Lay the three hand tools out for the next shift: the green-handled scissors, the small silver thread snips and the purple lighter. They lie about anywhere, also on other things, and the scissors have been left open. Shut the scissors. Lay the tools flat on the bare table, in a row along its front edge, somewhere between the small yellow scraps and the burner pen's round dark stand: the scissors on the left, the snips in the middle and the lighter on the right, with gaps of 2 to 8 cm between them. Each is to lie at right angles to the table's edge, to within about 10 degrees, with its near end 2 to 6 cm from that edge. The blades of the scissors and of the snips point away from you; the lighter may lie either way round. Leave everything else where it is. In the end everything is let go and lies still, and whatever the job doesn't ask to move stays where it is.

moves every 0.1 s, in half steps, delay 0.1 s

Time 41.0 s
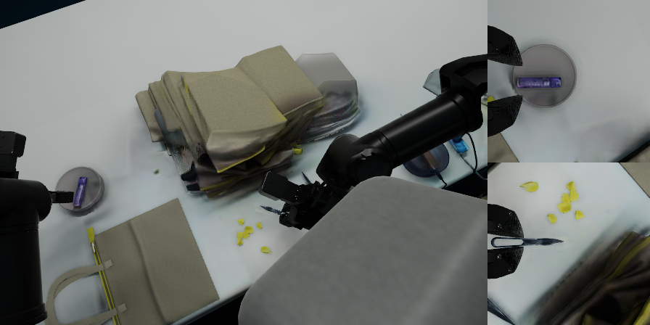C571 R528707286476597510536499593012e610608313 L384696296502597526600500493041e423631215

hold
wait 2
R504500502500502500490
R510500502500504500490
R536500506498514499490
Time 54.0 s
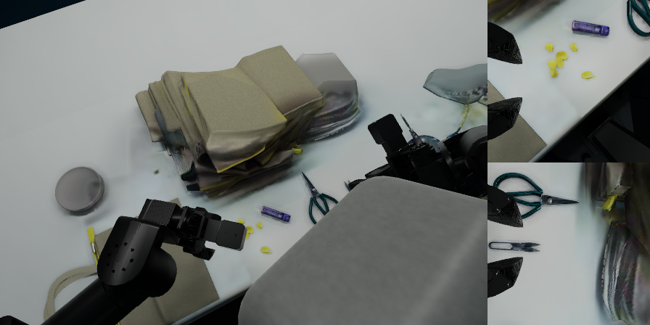C571 R576697305488597523587500549042e653588275 L481699267526596494477500403048e417627201

R395498455500452500500 L381462447501490503500
R386500452499450502500 L397478456501492503500
R387502450499450502500 L414490463501492503500
R388516452499450502500 L450498475
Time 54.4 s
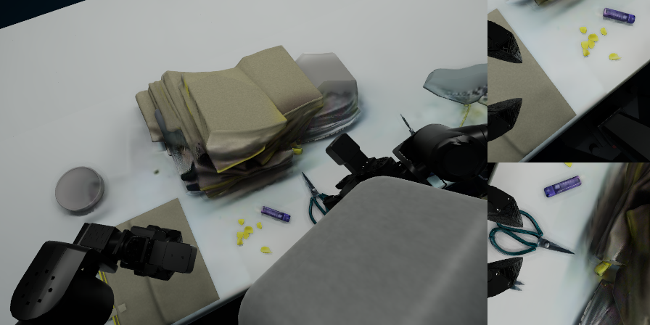C571 R556697296481597517567500575042e641595292 L461693257526597496482501402049e410610184

R388526452499452502500 L471500486
R406532460500460500500 L493502495
R424532465500466500500 L496502498
R457524478500478500500
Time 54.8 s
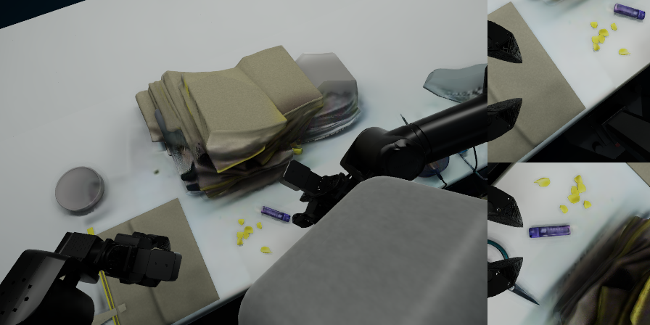C571 R535701287476597510540500591042e622604308 L456692255525597496483501401049e409604180

R479512489500490500500
R495506496
R500502496
hold
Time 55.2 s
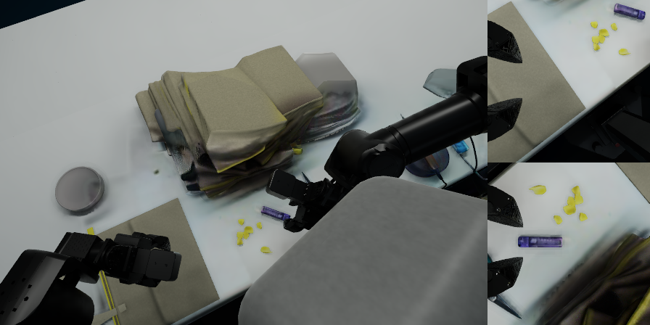C571 R531703286475596509534500594042e615607311 L456693254525597496483501401049e409604180

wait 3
R501504498
R499508497
R490522503
R480534507
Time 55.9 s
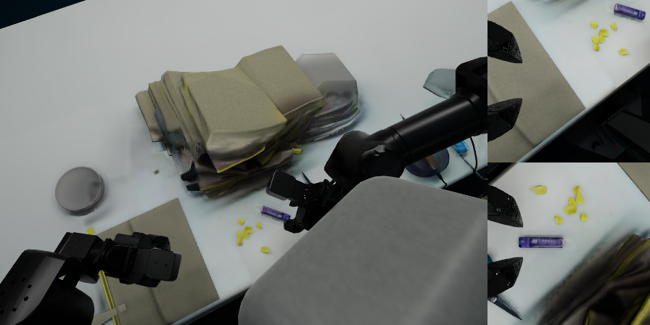C571 R530705285476597509534500594042e614608311 L456693254525597496484500401049e409604180

R472544510
R467546512
R479544509
R491542505
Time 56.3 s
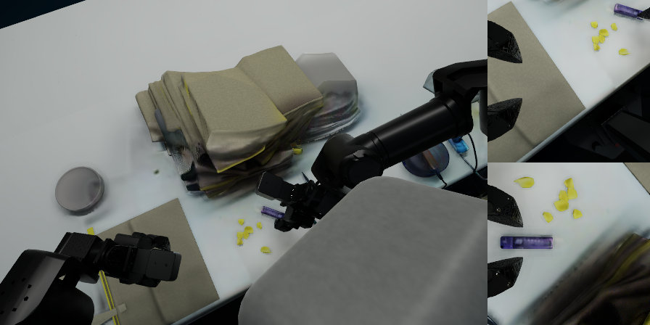C571 R525713287475597509534500594042e609612312 L456693254525597496484500401049e409604180

R501534498
R501526498
R500514500
R500506500
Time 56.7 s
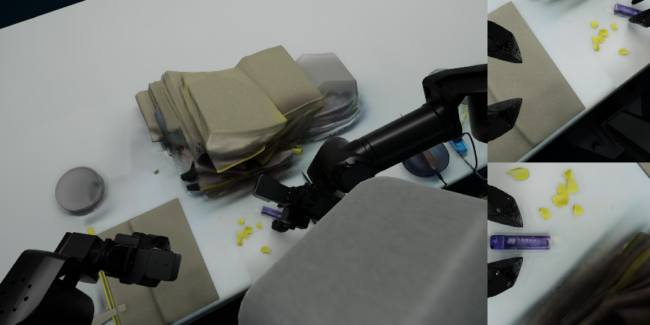C571 R525719287476597509534500594042e607614312 L456693254525597496484500401049e409604180

R500502500500500500483
R500502500500500500483
R500500500500500500470
R499500502500500500479
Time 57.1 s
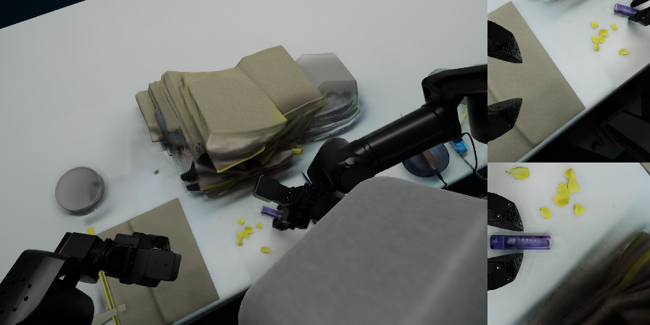C571 R525719287476597509534500594027e607615311 L456693254525597496484500401049e409604180

R499500502500500500477
R500500500500500500481
R500500500500500500481
R500500500500500500481
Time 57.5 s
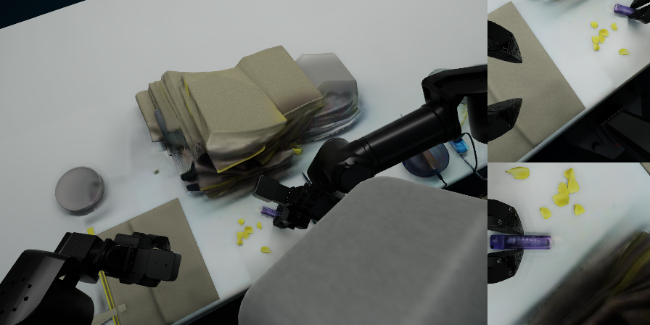C571 R525719287476597509534500594020e607614312 L456693254525597496484500401049e409604180

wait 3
R500494500
R500488500
R500470500
R499456502
R496448505
R497450503
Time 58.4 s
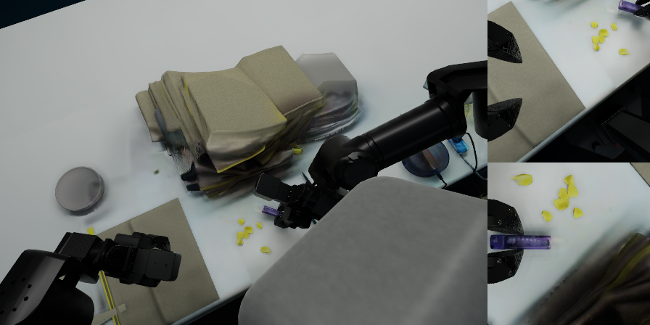C571 R525713287476597508534500594020e608612312 L456693254525597496484500401049e409604180

R497462503
R497474501
R499486502
R499494502
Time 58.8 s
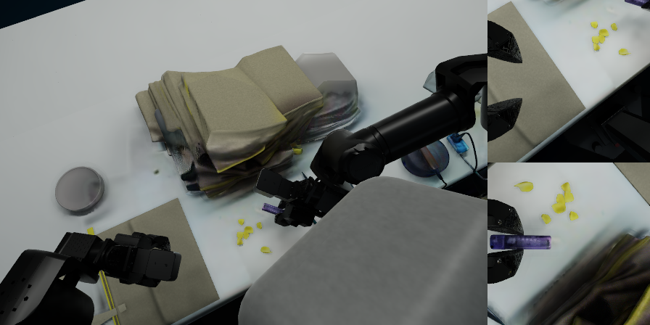C571 R525707287476597508534500594020e609609313 L456693254525597496484500401049e409604180

hold
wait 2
R506498502500502500490
R512498503500504500490
R539498509500512500490
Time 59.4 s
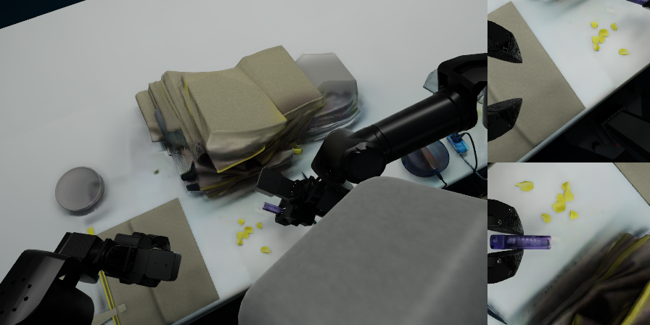C571 R525707288476597509534500594020e611608312 L456693254525597496484500401049e409604180

R566500514500520500490
R598502520500528500490
R615502521500532500490
R627502523498536499490
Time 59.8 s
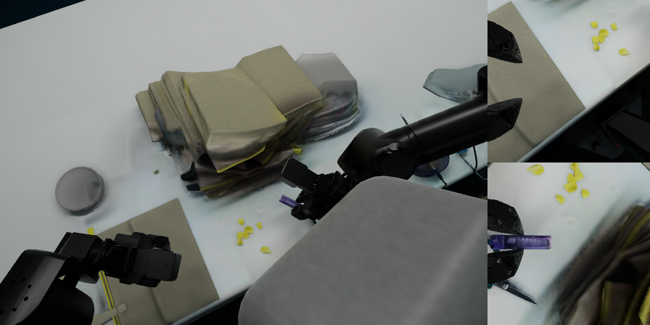C571 R539706292477596513549500587020e625604305 L456693254525597496484500401049e409604180

R625502523498536499490
R626502525499536497490
R624502524499536497490
R623502526500536500490
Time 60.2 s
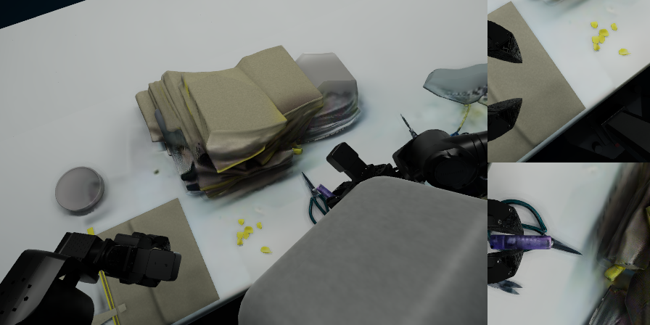C571 R564706298481597518569500572020e645595288 L456693254525597496484500401049e409604180

R624502524500536500490
R622502524499536497490
R619502527499534497490
R591512522501526498490
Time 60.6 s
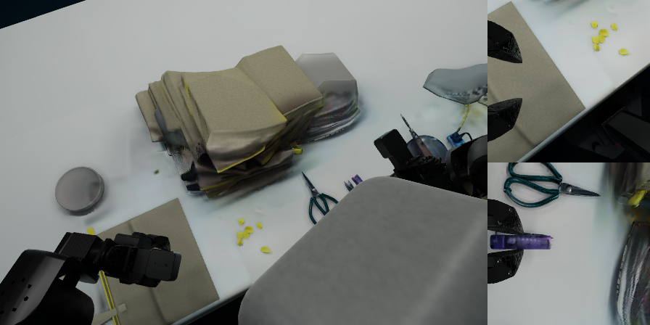C571 R588706303486597522585501553020e655585270 L456693254525597496484500401049e409604180

R568520514501518498490
R534538501498508499490
R520552499
R505550493
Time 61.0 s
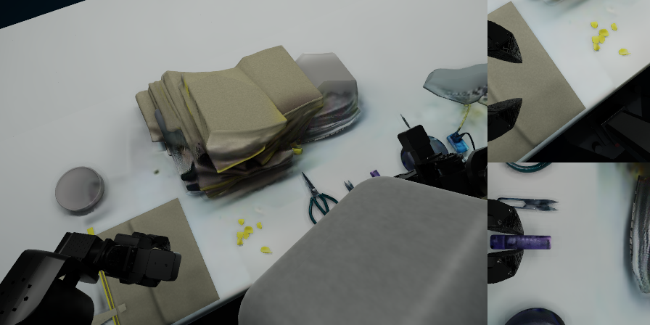C571 R599711307488596524590500544020e656583266 L456693254525597496484500401049e409604180

R503542493
R502526494
R502514494
R502504496500500500518
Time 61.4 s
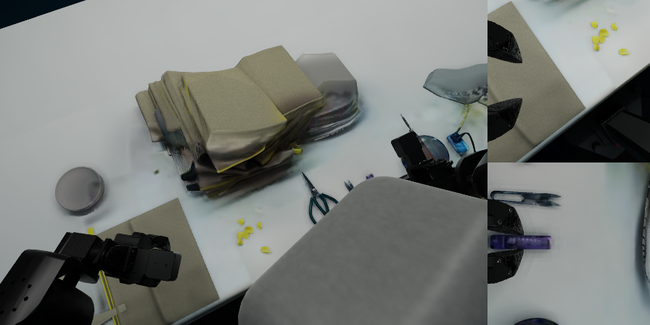C571 R599718306489597523590500544020e655587271 L456693254525597496484500401049e409604180

R501502498500500500518
R501502498500500500516
R501502498500500500508
hold
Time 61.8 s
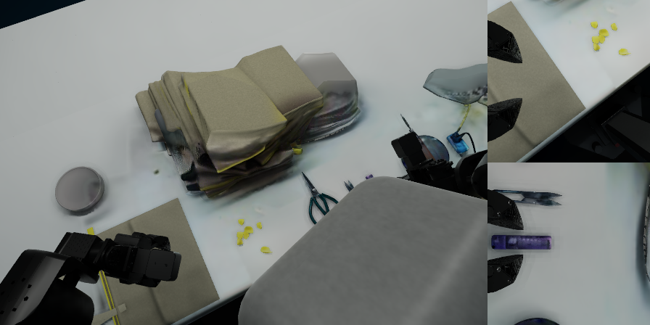C571 R599718306489597523590500544036e655587271 L456693254525597496484500401049e409604180

hold
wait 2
R500492500
R500484500
R499454502
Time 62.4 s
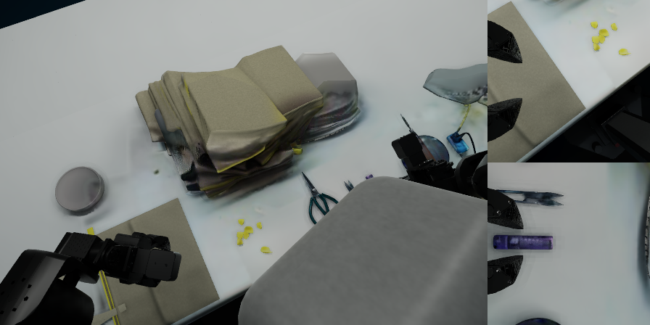C571 R600718305489597523590500544037e655586270 L456693254525597496484500401049e409604180

R496426505
R497408523502502501512
R497404533502502501512
R500418552504500502521
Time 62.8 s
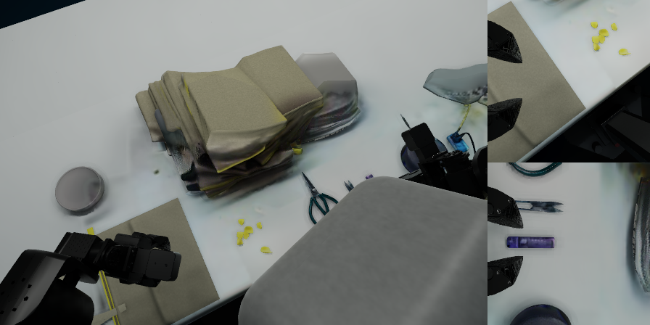C571 R600705305489597521590500543042e657581262 L456693254525597496484500401049e409604180

R503434557506500502515
R503460545504500502510
R501482529
R499496513
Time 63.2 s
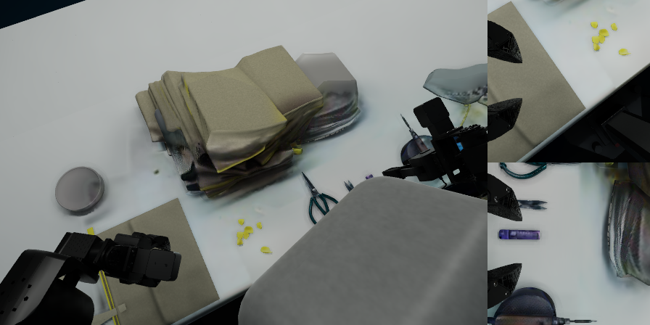C571 R601694313489597523590500544059e658578258 L456693254525597496484500401049e409604180

R498498506
hold
hold
hold
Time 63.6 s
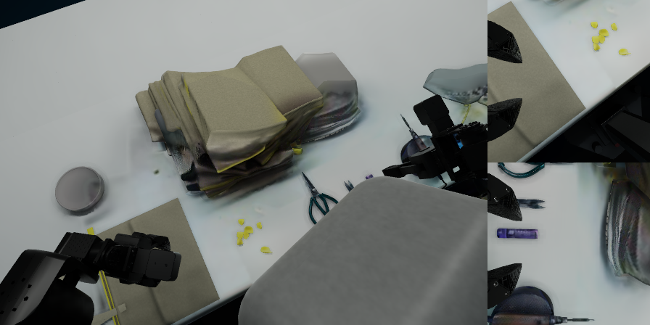C571 R601694314489597523590500544059e657578259 L456693254525597496484500401049e409604180

hold
hold
hold
hold
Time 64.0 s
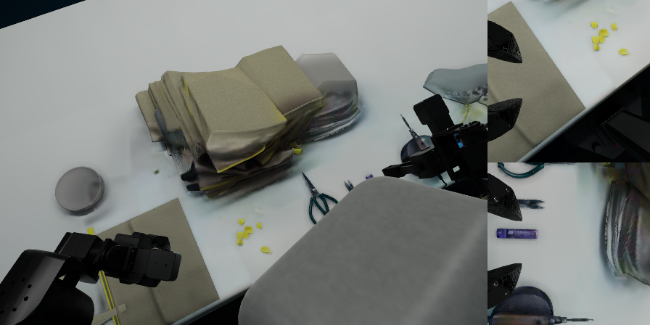C571 R600694315488597523590501544059e657578259 L456693254525597496484500401049e409604180

hold
hold
hold
hold
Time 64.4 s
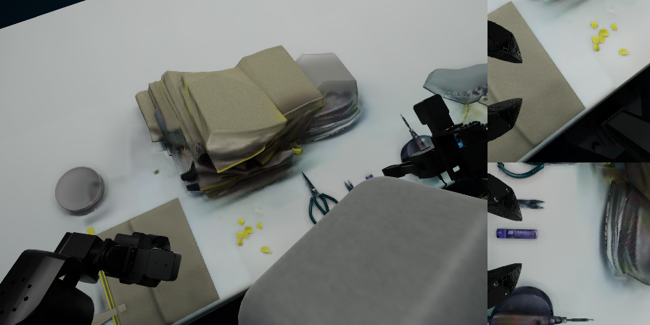C571 R600694315488597523590501544059e657578259 L456693254525597496484500401049e409604180

hold
hold
hold
hold
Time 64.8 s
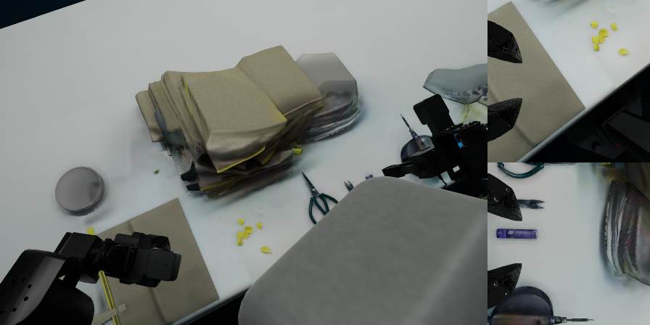C571 R600694315488597523590501544059e657578259 L456693254525597496484500401049e409604180

done
